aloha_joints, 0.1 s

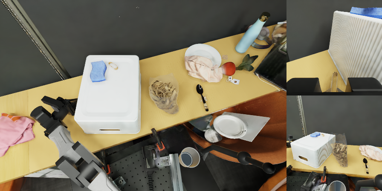R joints 41 165 131 7 69 19, 573 289 28, 85 -51 -16, -50 -86 11, 10. Camera 150 0 827, 45 -7 -89, -15 -99 0
[0.709, 2.872, 2.282, 0.116, 1.212, 0.336, 0.14]

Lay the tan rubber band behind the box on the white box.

[0.720, 2.811, 2.248, 0.147, 1.221, 0.344, 0.11]
